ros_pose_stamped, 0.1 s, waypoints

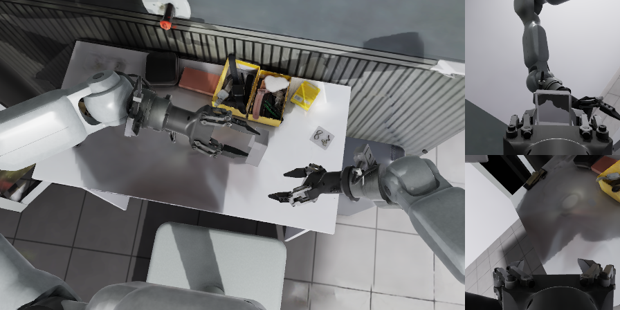R 351 -142 158, -4 79 -61, 76 -37 -53, 89. L 382 -61 350, -13 -98 -15, -60 20 -78, 56. Camera 143 -63 1113, 27 4 -96, 16 -99 0
right_pose: {position: {x: 0.3505, y: -0.1418, z: 0.1577}, orientation: {x: -0.812, y: -0.386, z: -0.167, w: 0.406}}
right_gripper: {position: 0.0892}
left_pose: {position: {x: 0.3822, y: -0.0607, z: 0.3499}, orientation: {x: 0.201, y: -0.732, z: 0.599, w: 0.254}}
left_gripper: {position: 0.0561}

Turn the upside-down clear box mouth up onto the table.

right_pose: {position: {x: 0.3498, y: -0.1960, z: 0.0815}, orientation: {x: -0.838, y: -0.505, z: -0.063, w: 0.200}}
right_gripper: {position: 0.0894}
left_pose: {position: {x: 0.3827, y: -0.0605, z: 0.3500}, orientation: {x: 0.202, y: -0.732, z: 0.599, w: 0.253}}
left_gripper: {position: 0.0500}
